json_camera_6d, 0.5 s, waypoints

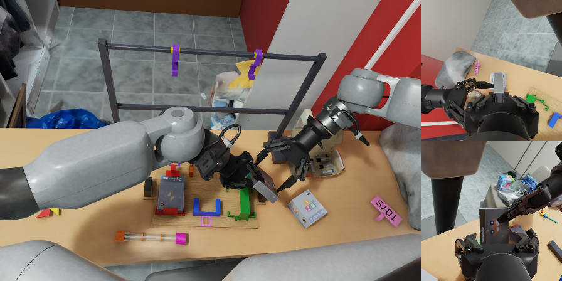R 136 98 780, -67 71 24, -74 -65 -14, 89. L 125 108 753, 67 42 61, -66 71 24, 16. Camera 873, 14 -55 -83
{"right": {"position": [0.136, 0.098, 0.780], "rotation": [-0.055, 0.271, -0.961, -0.744, -0.653, -0.141], "gripper": 0.089}, "left": {"position": [0.125, 0.108, 0.753], "rotation": [0.333, 0.564, -0.756, -0.664, 0.709, 0.236], "gripper": 0.016}}

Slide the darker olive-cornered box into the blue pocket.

{"right": {"position": [0.134, 0.102, 0.781], "rotation": [-0.045, 0.269, -0.962, -0.748, -0.647, -0.146], "gripper": 0.075}, "left": {"position": [0.125, 0.108, 0.753], "rotation": [0.333, 0.564, -0.756, -0.664, 0.709, 0.236], "gripper": 0.009}}
